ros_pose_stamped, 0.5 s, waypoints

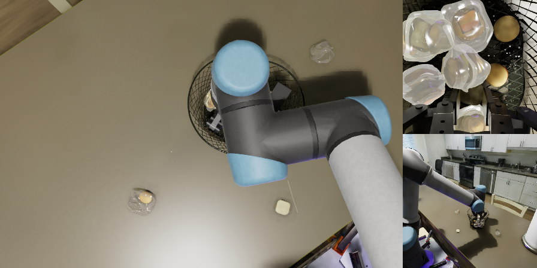R 527 -87 25, 0 0 -100, -38 92 0, 23. Camera 412 60 1004, 10 -7 -99, -57 -82 0
pose: {position: {x: 0.5265, y: -0.0873, z: 0.0248}, orientation: {x: 0.196, y: -0.981, z: 0.001, w: 0.001}}
gripper: {position: 0.0233}

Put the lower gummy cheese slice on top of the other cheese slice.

pose: {position: {x: 0.5276, y: -0.0857, z: 0.0568}, orientation: {x: 0.196, y: -0.981, z: 0.002, w: 0.000}}
gripper: {position: 0.0230}
